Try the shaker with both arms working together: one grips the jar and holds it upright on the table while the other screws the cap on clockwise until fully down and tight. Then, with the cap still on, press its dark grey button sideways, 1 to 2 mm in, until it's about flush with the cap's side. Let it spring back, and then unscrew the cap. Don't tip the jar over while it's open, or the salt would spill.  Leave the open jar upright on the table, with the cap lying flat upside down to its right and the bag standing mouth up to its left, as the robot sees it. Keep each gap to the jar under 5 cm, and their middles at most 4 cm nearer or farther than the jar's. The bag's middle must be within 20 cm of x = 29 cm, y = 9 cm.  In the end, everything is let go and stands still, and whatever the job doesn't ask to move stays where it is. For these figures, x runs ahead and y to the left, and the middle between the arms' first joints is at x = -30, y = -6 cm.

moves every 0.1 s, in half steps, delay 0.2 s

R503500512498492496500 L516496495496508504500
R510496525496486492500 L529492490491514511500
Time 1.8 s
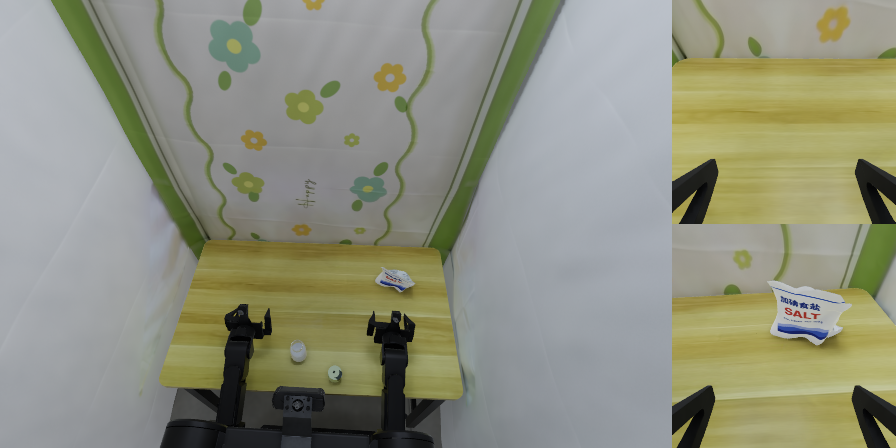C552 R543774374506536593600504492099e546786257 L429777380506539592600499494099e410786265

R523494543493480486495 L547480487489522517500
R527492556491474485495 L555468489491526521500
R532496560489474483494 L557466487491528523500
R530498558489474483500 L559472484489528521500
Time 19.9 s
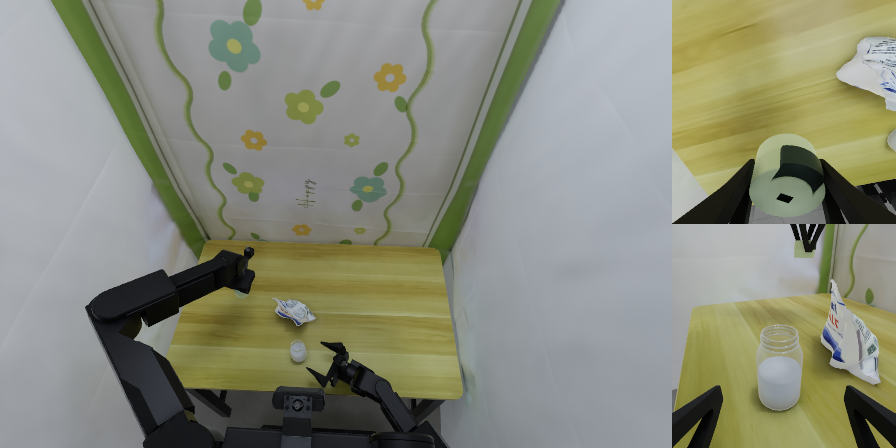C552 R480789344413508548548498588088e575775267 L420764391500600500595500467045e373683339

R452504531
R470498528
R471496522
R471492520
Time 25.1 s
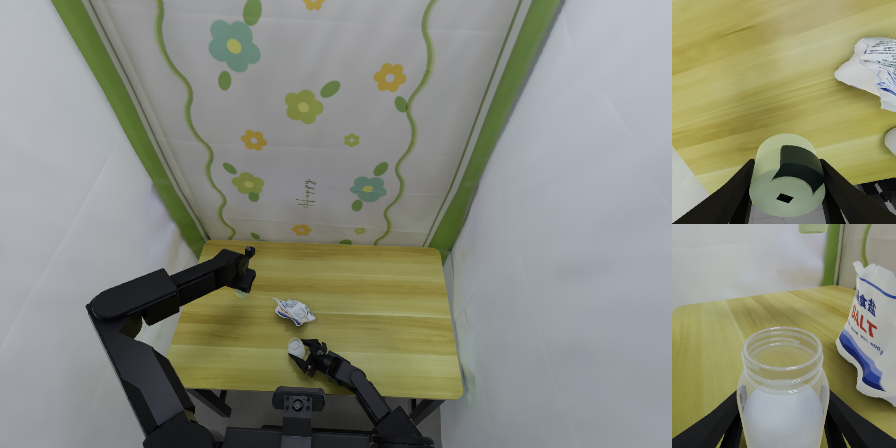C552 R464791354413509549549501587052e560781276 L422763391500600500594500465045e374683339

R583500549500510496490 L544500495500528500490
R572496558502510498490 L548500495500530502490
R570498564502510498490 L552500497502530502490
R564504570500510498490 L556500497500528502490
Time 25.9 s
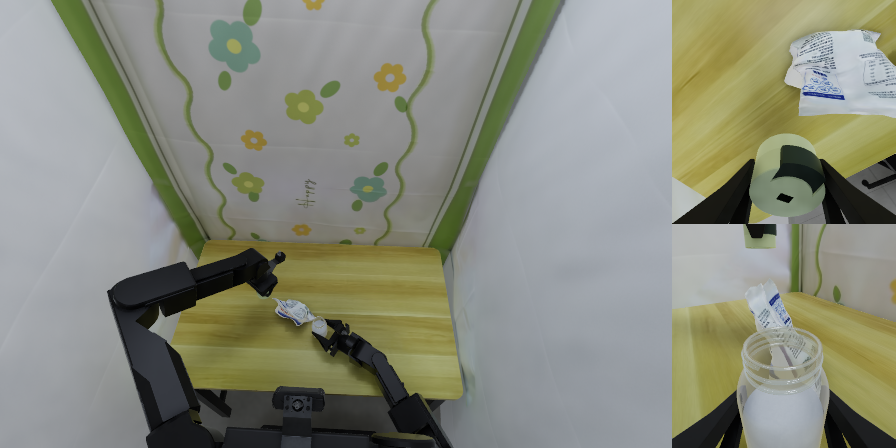C552 R483788371418508556556499583052e569776283 L441762389501600499574498432045e384681346

R535506582498512500490 L556504501502526502490
R520522559500508504490 L568506498500530502490
R512542535 L578508497500536502490
R509546515 L556508497500526502490
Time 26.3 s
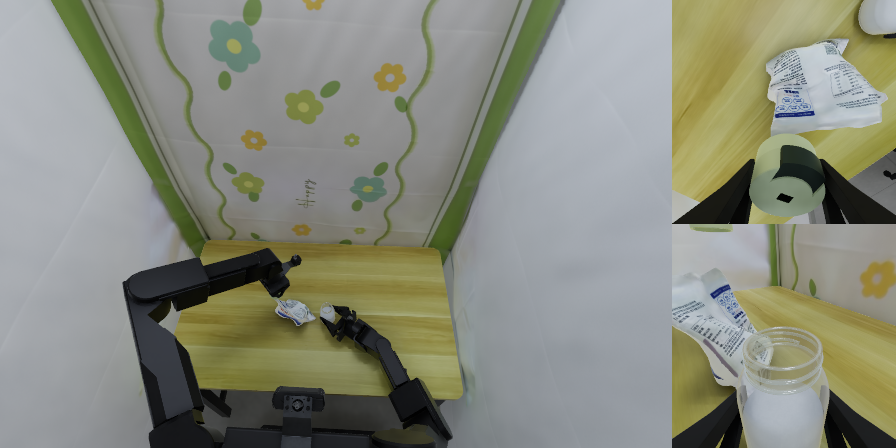C552 R490790385421509561561499579052e568773291 L451762388501600499560499420045e391680349

R506528508494502498490 L554508497502524502490
R502512506 L562510496500532500490
R500506502 L556510495500524500490
R500506502 L562514492500524502490
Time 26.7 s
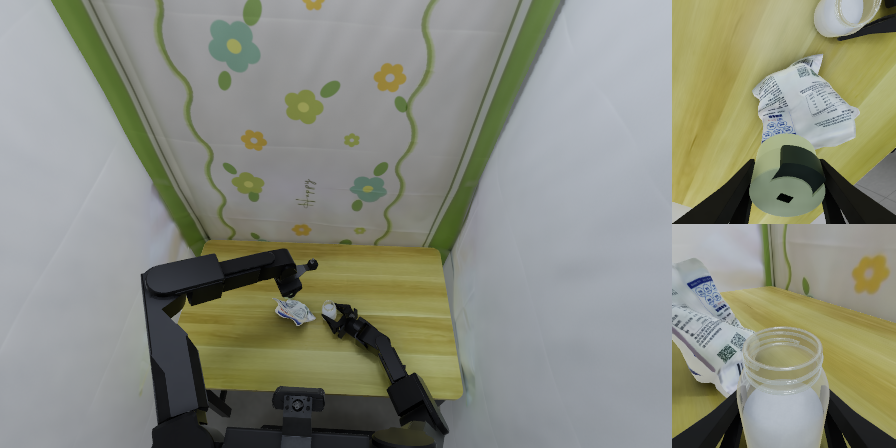C552 R491794388422508562562499579052e567773294 L461761388501600500542500409045e400680353

R500506502 L568514490498532502490
R500506502 L554514497500522500490
R500506502 L564516492500526500490
R502506500 L566518492498534500490
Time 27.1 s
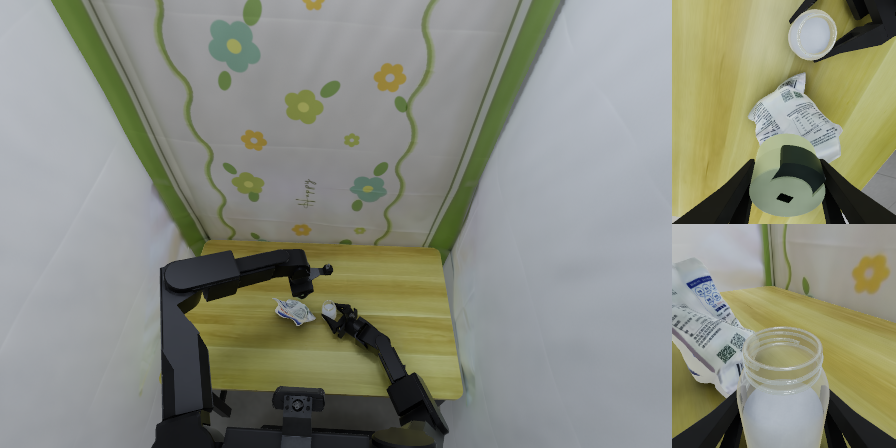C552 R491794388422508562562500579052e567773294 L472762388500600500525500403045e409680355

R504506500 L552516497500522500490
R504506500 L554524493500514500490
R504506500 L542532491498514500490
R502506500 L542536493498512500490
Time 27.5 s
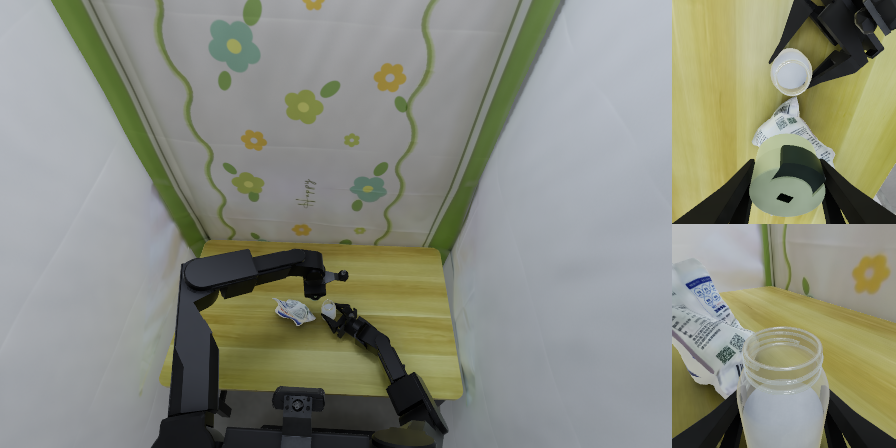C552 R490794388422508562562500579052e567773295 L482763387500600500508500400045e419682357

R502506500 L535526488498508500490
R502506500 L524524493
R502506498 L518528495
R502506498 L522532493
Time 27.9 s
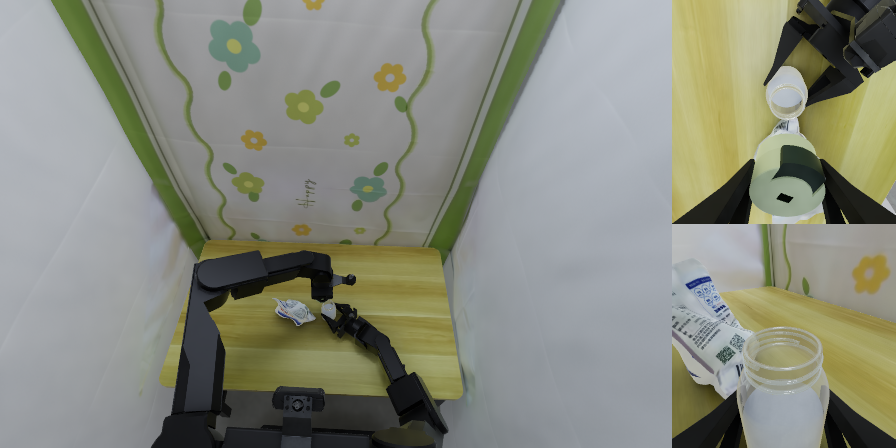C552 R490794388422508562562500579052e567773295 L488766387500600500503500400045e424684358

R502504500 L523530489
L519526491
R502504500 L515524491
L517524491
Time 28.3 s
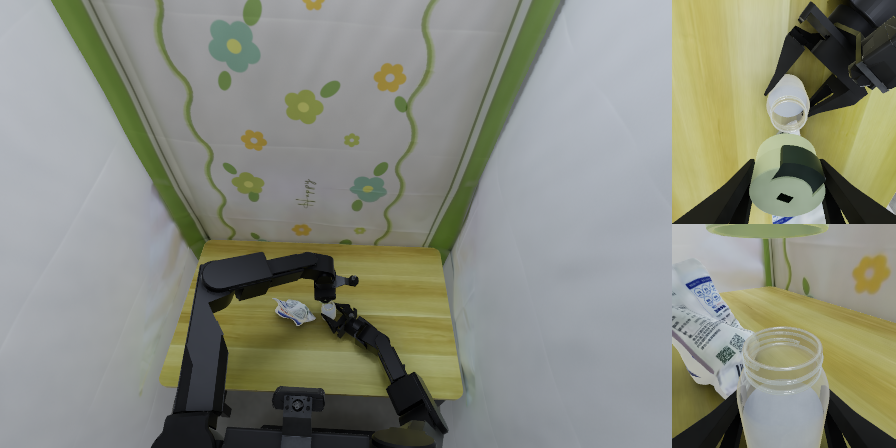C552 R490794388422508562562500579052e567773295 L490769387501600500503500400045e426686358

L519524489
L515520489
L511516489
L508514492
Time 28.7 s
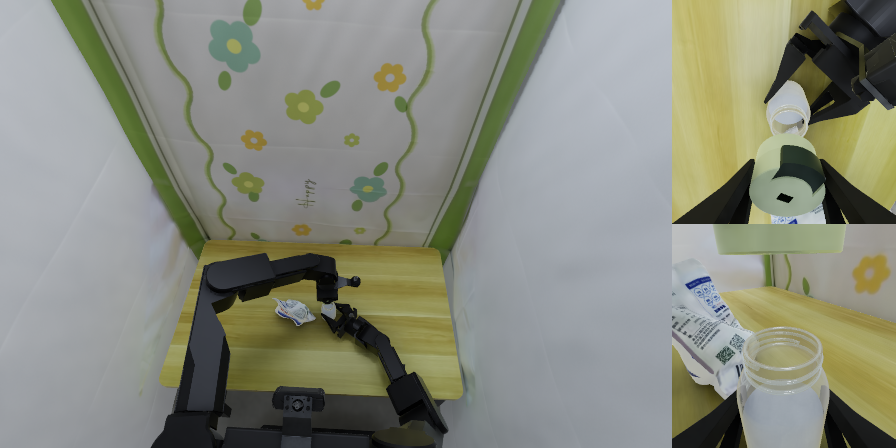C552 R490794388422508562562500579052e567773295 L492771387501600500503500400045e428688359

L508514492
L508514492
L508514492
L508510492
L504506496
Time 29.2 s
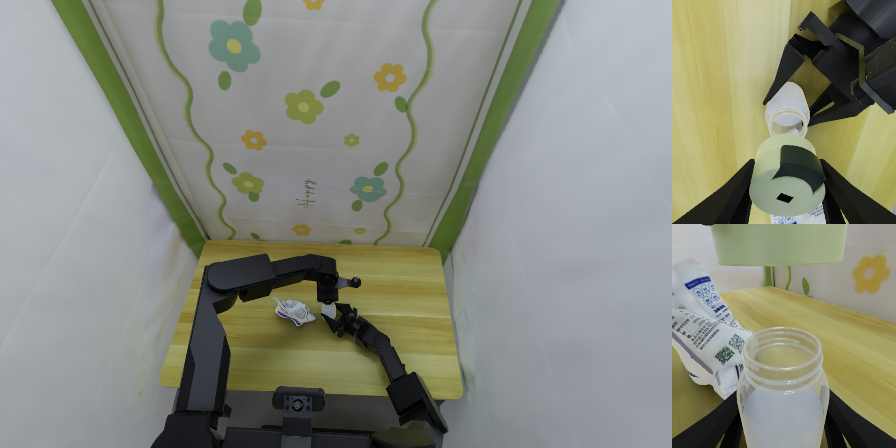C552 R490794388422508562562500579052e566773295 L492772387501600500502500400045e428688359

hold
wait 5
L500506502
L500512502
L498522502
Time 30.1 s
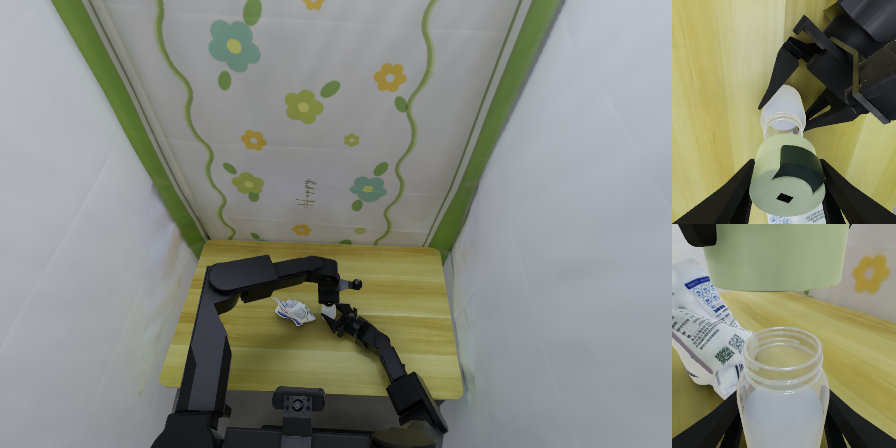C552 R490794388422508562562500579052e566773295 L493773386501600499502499400045e429689359

L498526502
L498524500
L500518500
L502514498
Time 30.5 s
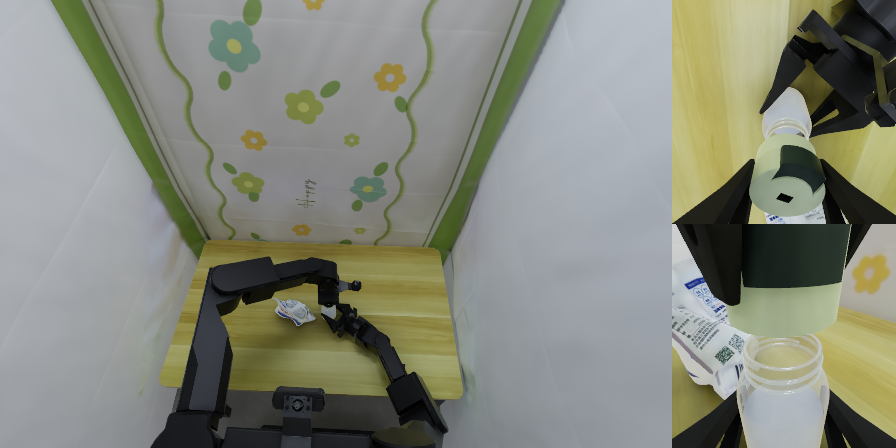C552 R490794388422508562562500579052e566773295 L493777387501600500502500400045e430692359

L500512496
L498514494
L498514496
L498514498
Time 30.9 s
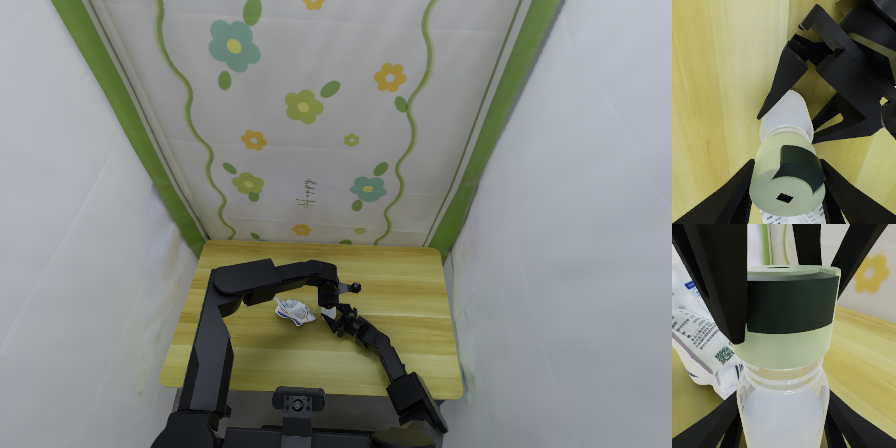C552 R490794388422508562562500579052e566773295 L493780387501600500502500400045e431694359

L498516500
L498512500500522502490e504516500
L498506500500542502490e510510499
L498504502498546500490
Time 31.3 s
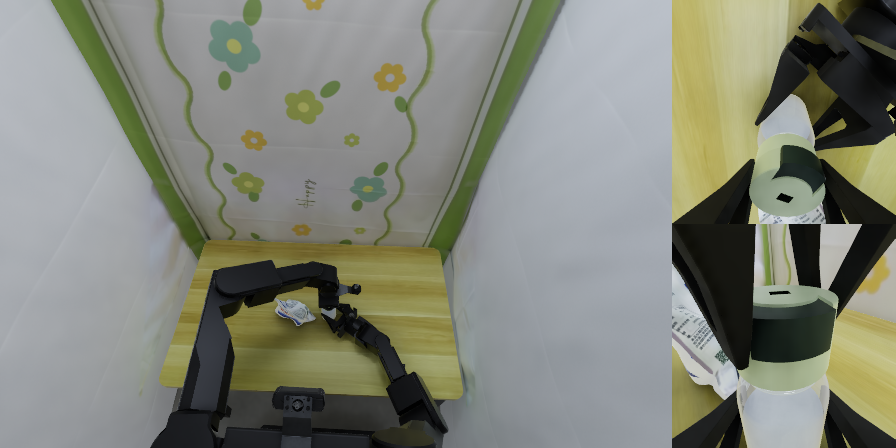C552 R490794388422508562562500579052e566773295 L493782387501600500498500400045e432695359

L498502502500550500490
L498500502500548502490
L498498502500548502490
L498498504500548502490e514506499
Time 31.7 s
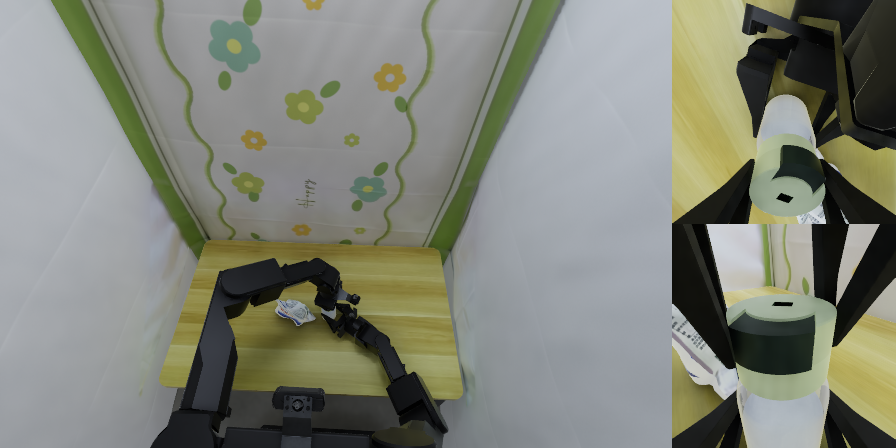C552 R490794388422508562562500579052e566773295 L493783386501600500462500408045e435696359

L498500502500544500490e508512500
L500500502498538498490
L500498498498536498490
L498498500500534500490
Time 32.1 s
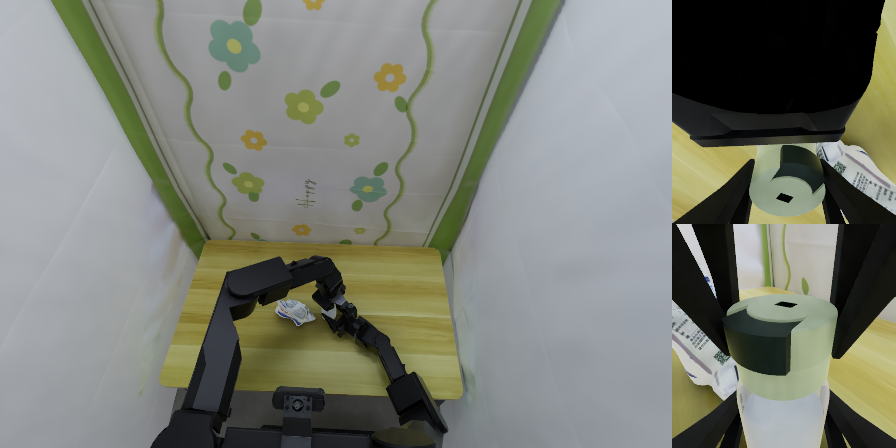C552 R491794389422508562562500578052e566773295 L493783386500600500431500428045e439696359

L500498498498534500490
L498500498500534500490
L496500498502534502490
L494500498502534502490
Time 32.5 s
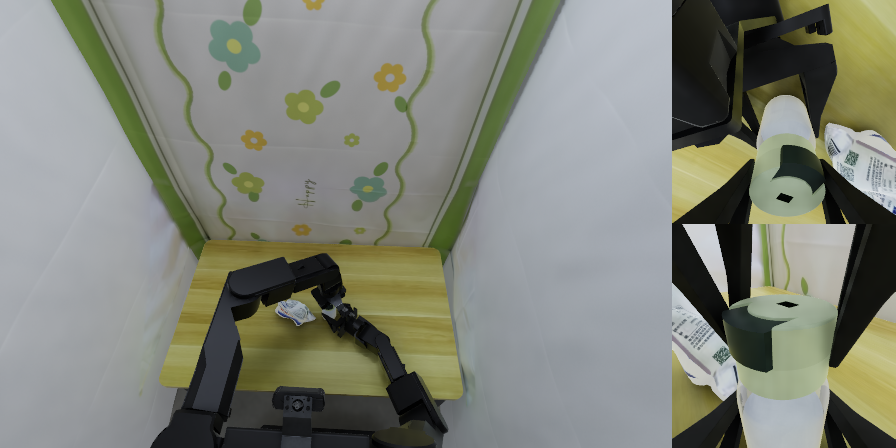C552 R491794389422508562562500578052e566773295 L493783387501600499415500448045e440695358

L494500496502536504490
L492500498502538504490
L492500498502540504490
L492500498502544504490
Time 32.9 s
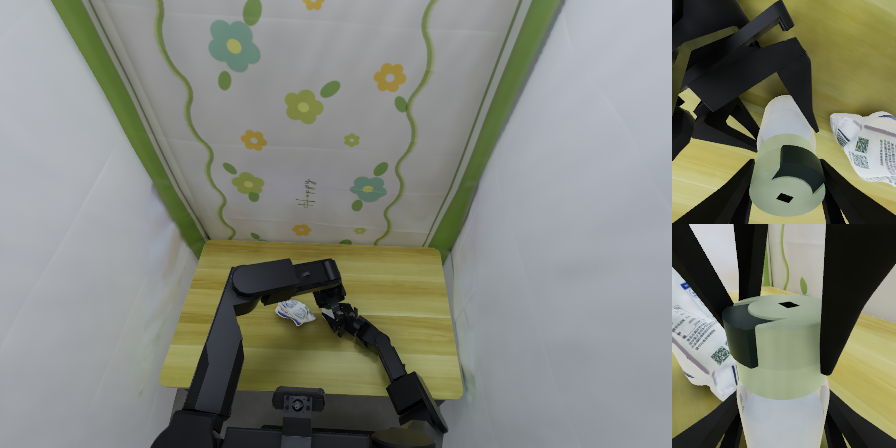C552 R491794389422508562563500578052e566773295 L493783387502600498405501470045e443690358

L492500498502546502490e490494501
R498500496 L492500498502550502490e482500503
R498500496 L496502494498548498490
R496500494 L492500496500550500490
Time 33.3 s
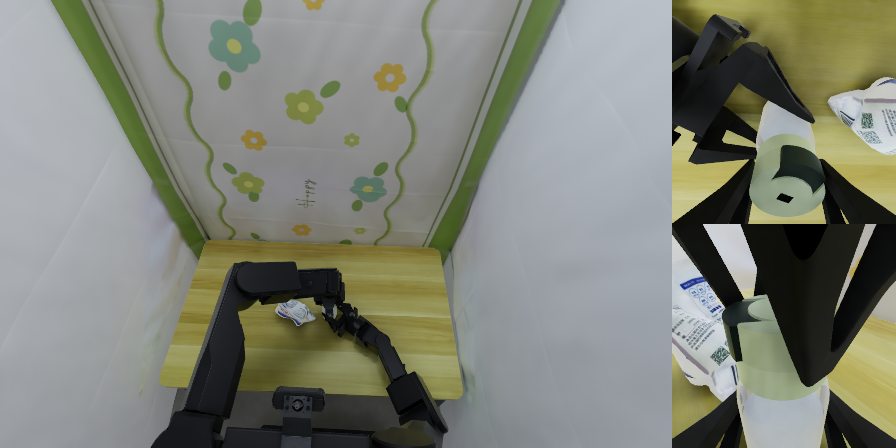C552 R491794389422508563563500578052e566773295 L493783387499600500400499504045e445686357

R494498494 L492500498502552502490
R494498494 L492500496500530502490e478506503
R494498494 L492498494500508502490e476512505
R496498496 L492502496
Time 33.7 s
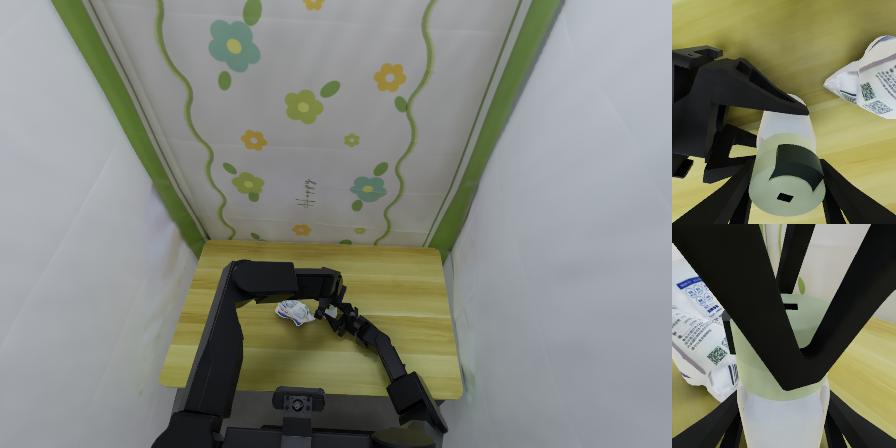C552 R491794389423508563563500578052e566773295 L493783387499600500407499537045e444685357

R496500498 L494500498
L494500498
L494500498
L494500498
L494500500
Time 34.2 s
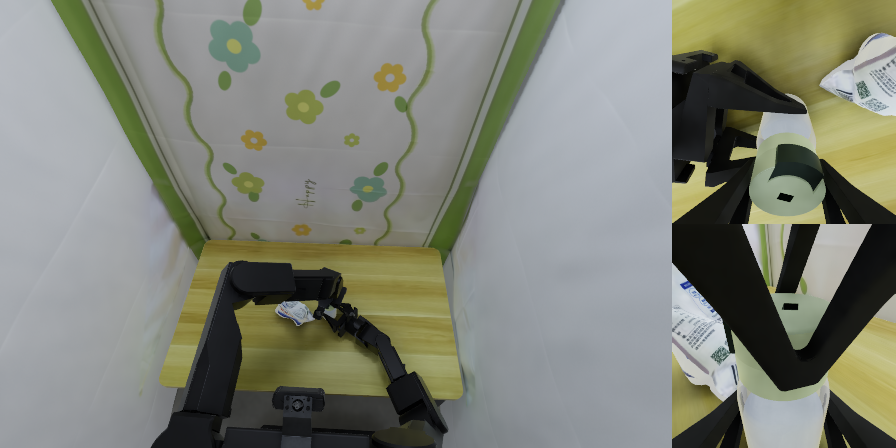C552 R491794389422508562562500578052e566773295 L493783387499600501408499539045e442686358

hold
hold
hold
L498500500500500500523
L500498500500500500523
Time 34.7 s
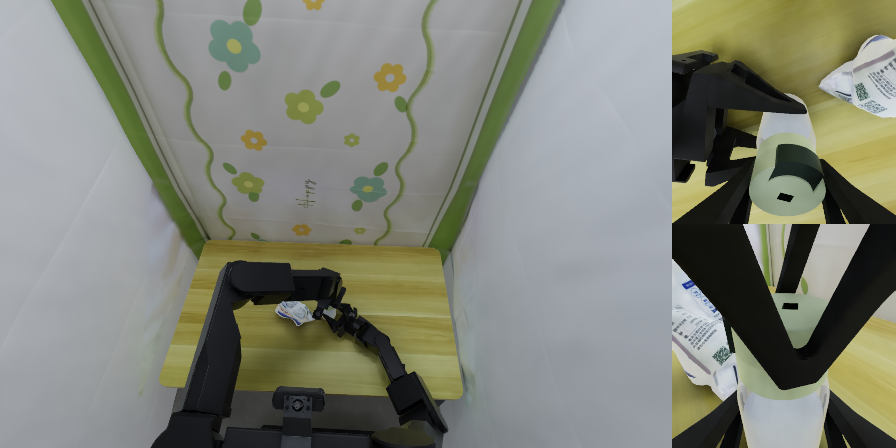C552 R491794389422508562562500578052e566773295 L493783387500600500408500539045e441686358

L500498500500500500521
hold
L504498498
L504500498
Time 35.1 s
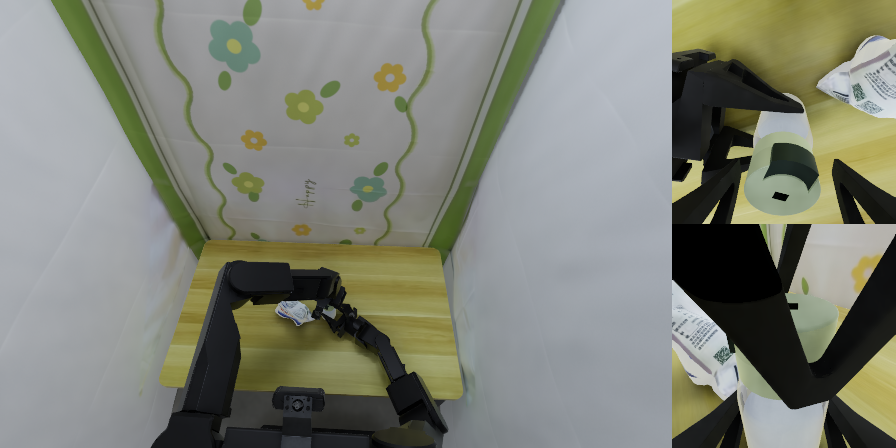C552 R491794389422508562562500578052e566773295 L492783387500600500408500539066e441686358

L504500498
L504504498500484500500
L504508498500468500500
L508508498500454498500
L508506502500440498500e484554505
L512500505500442498500e484558505
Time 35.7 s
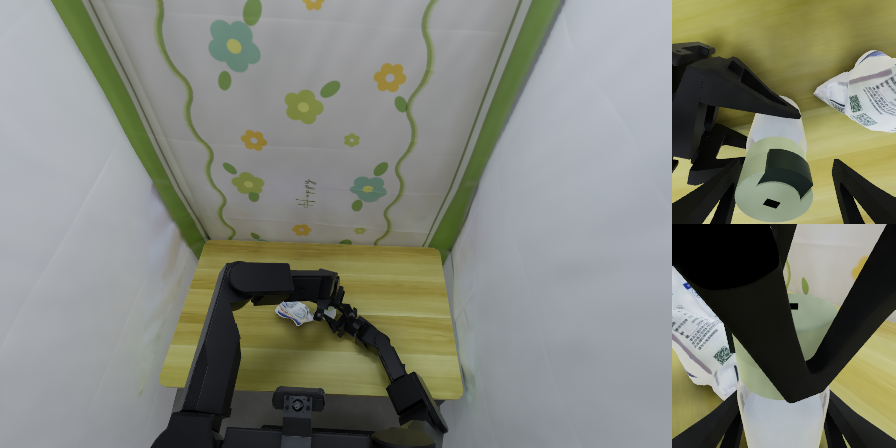C552 R491794389422508562562500578052e566773295 L490784386498600500403498523066e440688358

L514504503498446494500
L506502504498448496500
L506500508500450496500
L506504502498452494500
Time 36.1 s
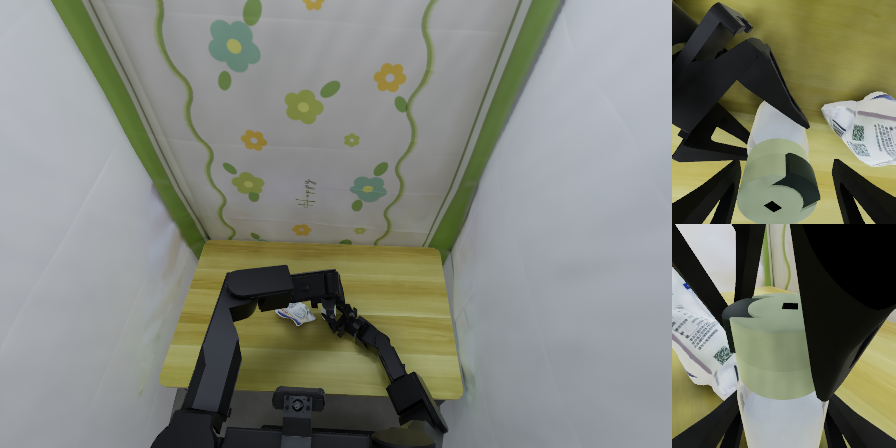C552 R491794389422508562562500578052e566773295 L491784386497600501401497483066e438699359

L506506500498450494500
L508506496496446494500e487564491
L512508497494442492500e491556489
L491504525504462504500
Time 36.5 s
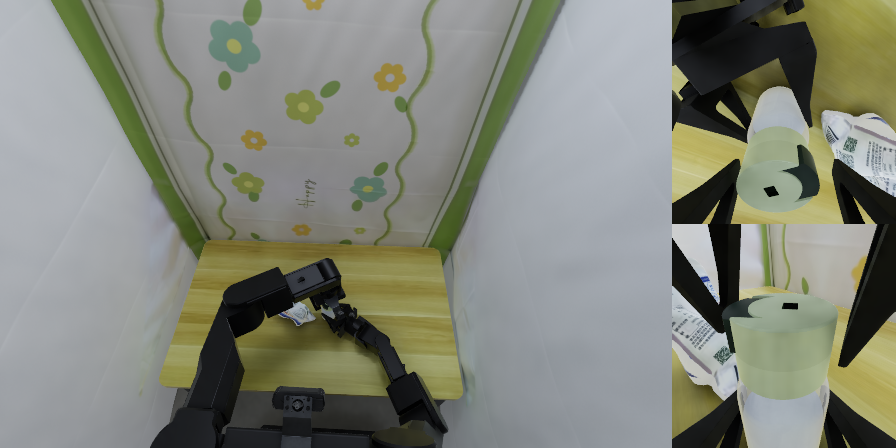C552 R491794389422508562562500578052e566773295 L492784385499600500413500451066e434712358

L491512509494480498500
L490510503498496504500
L496508502
L494508504500498502479
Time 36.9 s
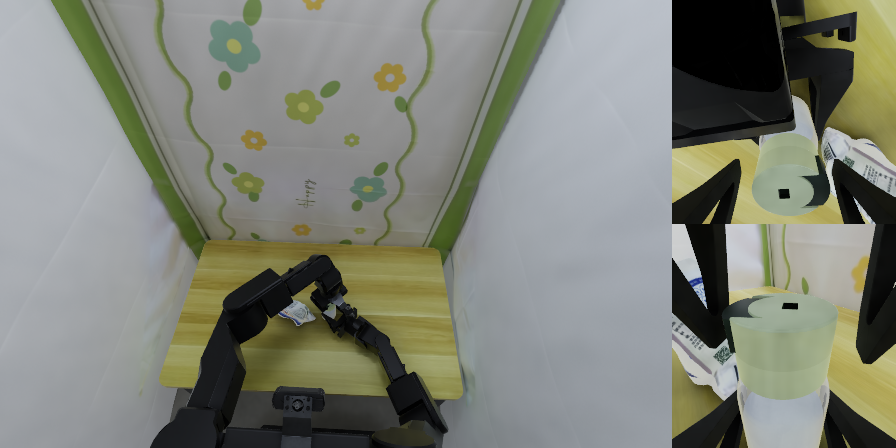C552 R491794389422508562562500578052e566773295 L493783387502600500424501435066e433718357

L496506500500498502479
L498504500500498502489
L498504500
L498504500
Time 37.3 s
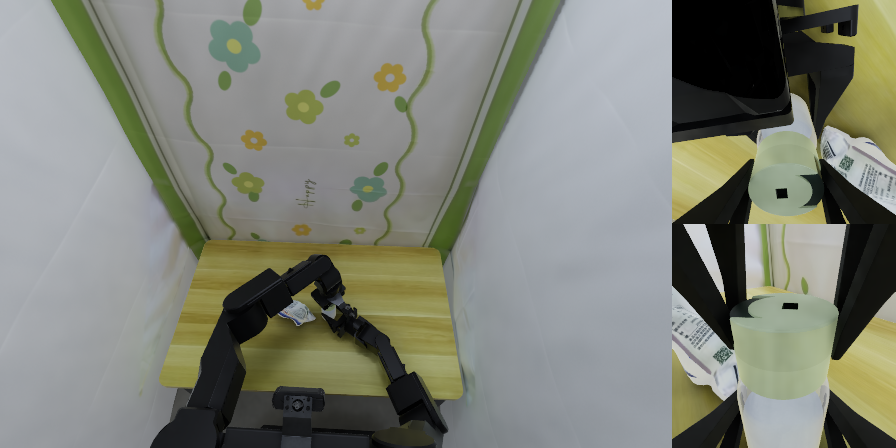C552 R491794389422508562562500578052e566773295 L493783387501600501425501434045e433718357

L498504500
hold
hold
hold
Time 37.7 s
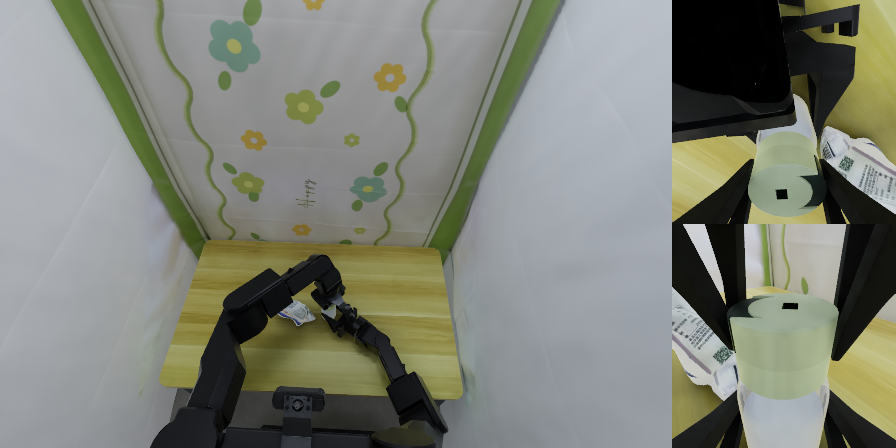C552 R491794389422508562562500578052e566773295 L493784387500600500425500434045e433718357

hold
L500502498500500500519
L500500500500500500519
L504498498498502498511
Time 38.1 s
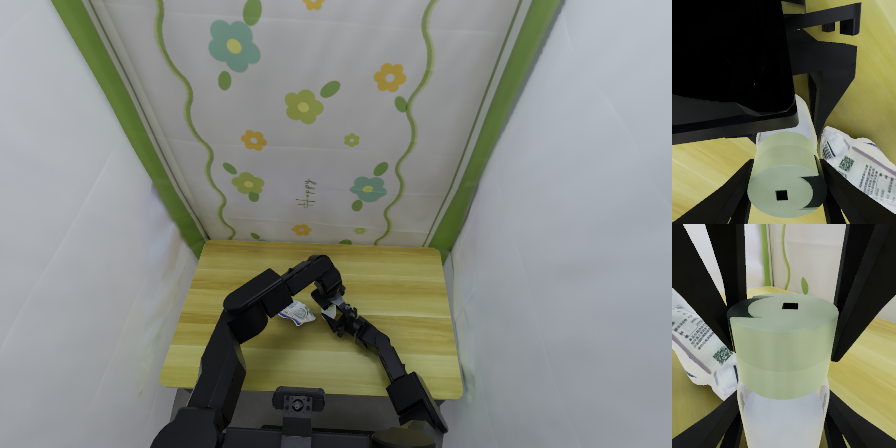C552 R491794389422508562562500578052e566773295 L492784387500600501425500434049e433718357

L502496500
L502496502
L504496500
L506494498500516498500
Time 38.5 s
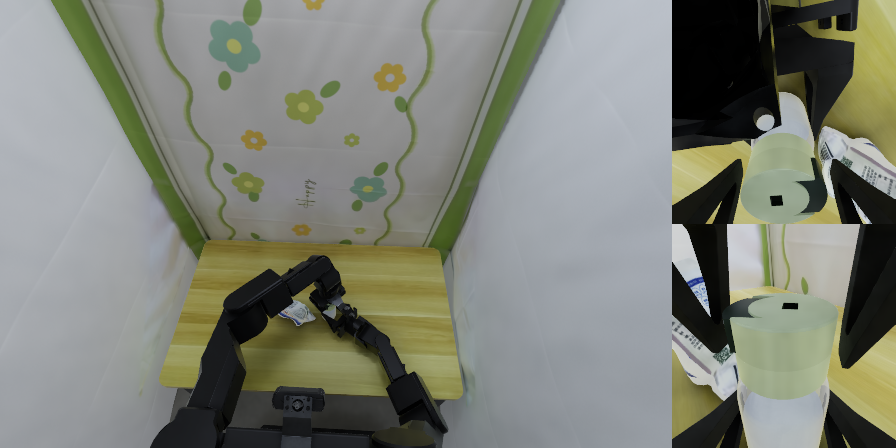C552 R491794389422508562562500578052e566773295 L491785387499600500425499434063e433718357

L506490496500532498500
L510482495502546498500
L504476506508554502500e527378514
L487480509510558507500e531378508
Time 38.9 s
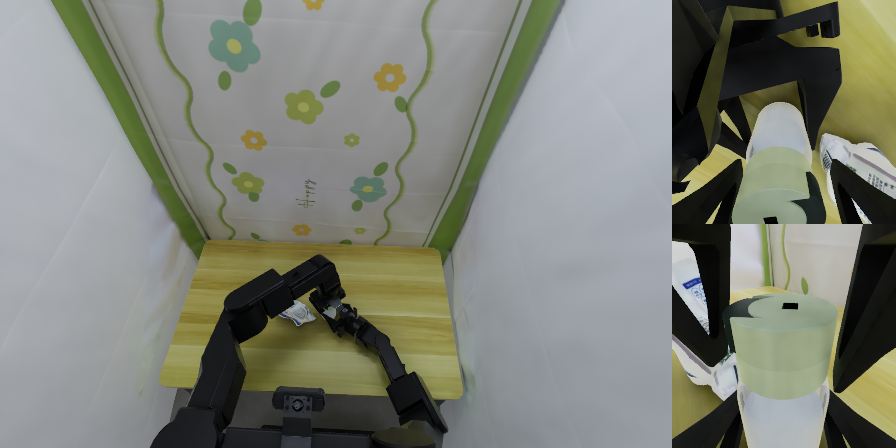C552 R491794389422508562562500578052e566773295 L493787385503600496418500443063e434714357

L477490513511560509500
L484496499504568508500
L490494499504576506500
L494490496504582506500
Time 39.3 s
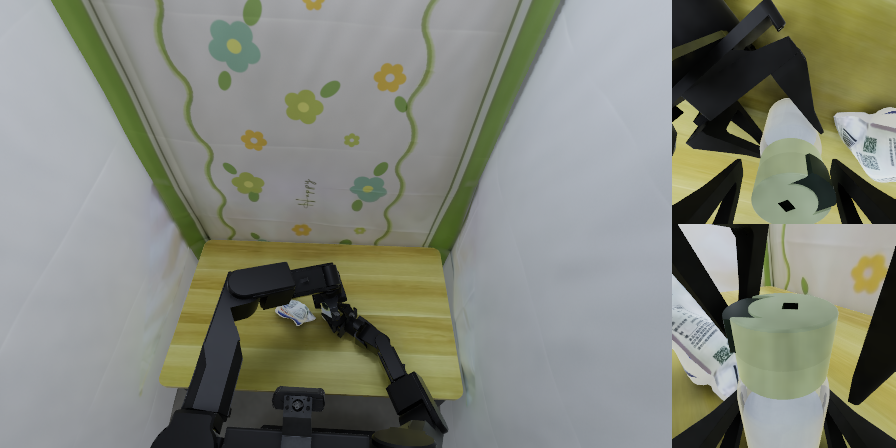C552 R491794389422508562562500578052e566773295 L493785387503600498402502481063e440695358

L492492496504584506500e492476498
L492494496500548506500e486494501
L493498490496508500500
L492498500
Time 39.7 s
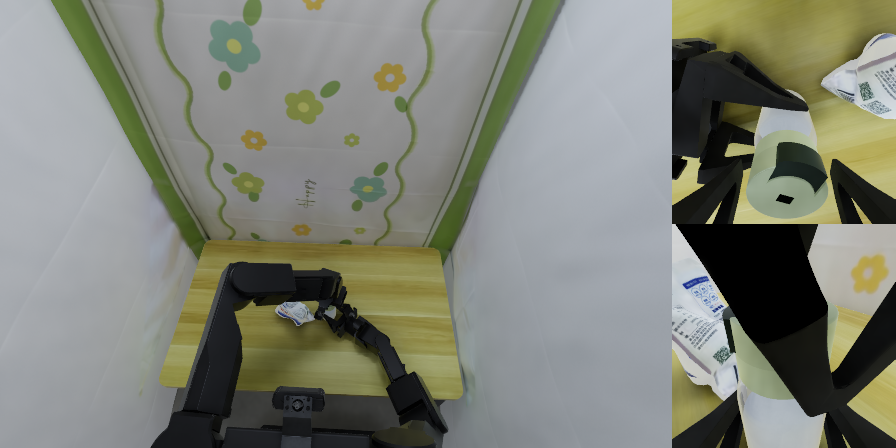C552 R491794389422508562562500578052e566773295 L493784387499600501407499536063e442688358

L492498500
L492498500500500500460
L492498500500500500460
L494498500500500500460
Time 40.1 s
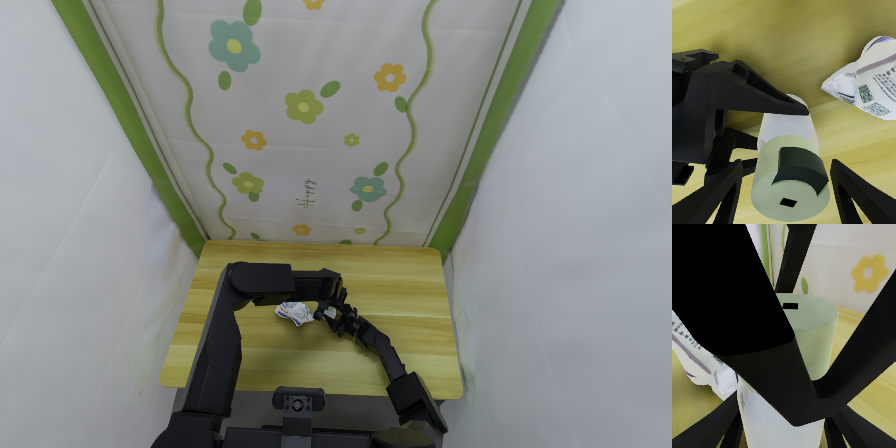C552 R491794389422508562562500578052e566773295 L493784387499600500407499538056e441688358

L498498500500500500460
L498498502500500500460
L498498502500500500460
L498498502500478500490
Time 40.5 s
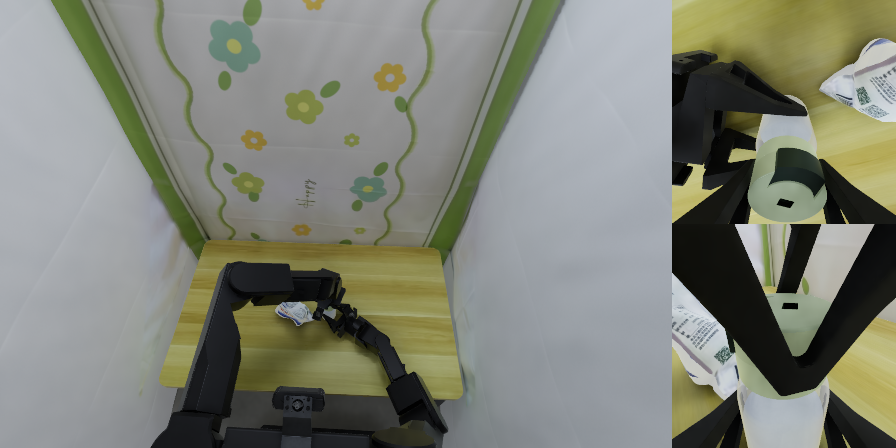C552 R491794389422508562562500579052e566773295 L492784386500600500407500538045e441688358

L498498502500456500490
L502498502498446500490
L504496504498444498490
L506496504500446498490e488546503
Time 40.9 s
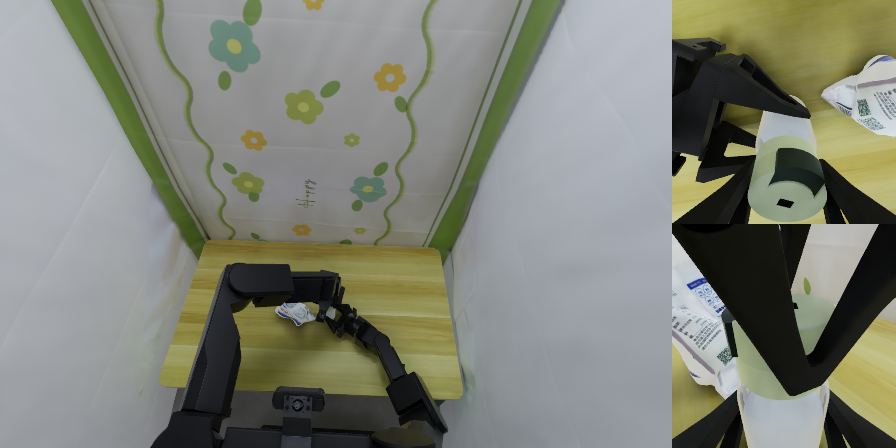C552 R490794388421508561561500579052e566773295 L492784386499600501402499519045e440690358

R504500500 L510496503500450498490e488550503
R504500500 L510496503498452496490
L510496501498456496490
L510494501498460496490
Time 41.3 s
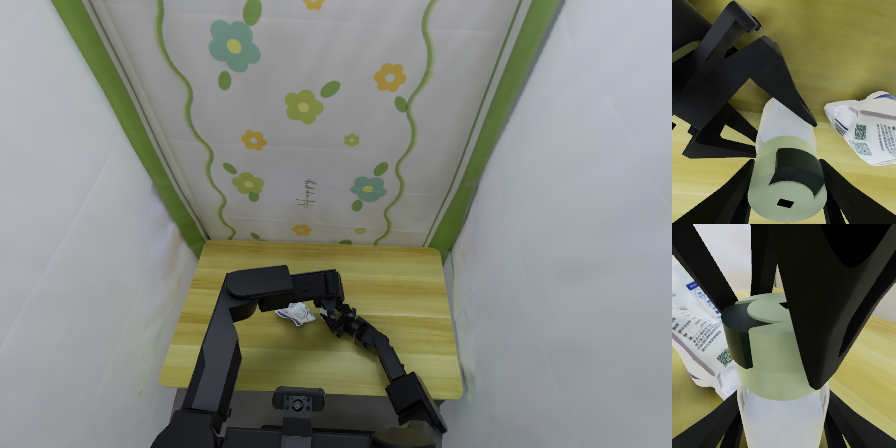C552 R490794388421508561562500579052e566773295 L492784386498600501402498483045e438699359

L510496499498460496490
L510498499496462496490
L510498499496462494490e500520496
L508498502496464498490
